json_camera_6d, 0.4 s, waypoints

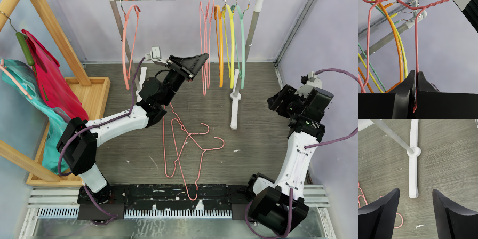R 366 -66 817, -2 -54 84, 93 30 21, 49. L 76 -201 687, 55 -83 -7, -1 8 -100, 3. Camera 941, -1 -49 -87
{"right": {"position": [0.366, -0.066, 0.817], "rotation": [0.366, -0.787, -0.497, 0.931, 0.300, 0.210], "gripper": 0.049}, "left": {"position": [0.076, -0.201, 0.687], "rotation": [-0.836, -0.547, -0.038, -0.008, 0.081, -0.997], "gripper": 0.003}}

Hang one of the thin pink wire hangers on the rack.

{"right": {"position": [0.366, -0.066, 0.817], "rotation": [0.364, -0.787, -0.498, 0.931, 0.298, 0.209], "gripper": 0.050}, "left": {"position": [0.077, -0.235, 0.709], "rotation": [-0.830, -0.557, -0.033, -0.013, 0.078, -0.997], "gripper": 0.000}}
